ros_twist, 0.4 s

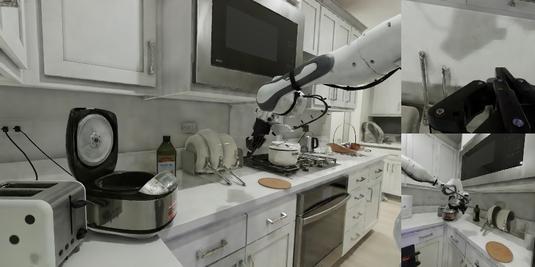R 557 -121 224, 38 6 -92, -13 99 1, 0. Camera -9 569 385, 80 -59 -8, -59 -81 2

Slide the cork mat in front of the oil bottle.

twist: {linear: {x: 0.005, y: -0.122, z: -0.015}, angular: {x: -0.01, y: 0.02, z: -0.20}}
gripper: {position: 0.000}
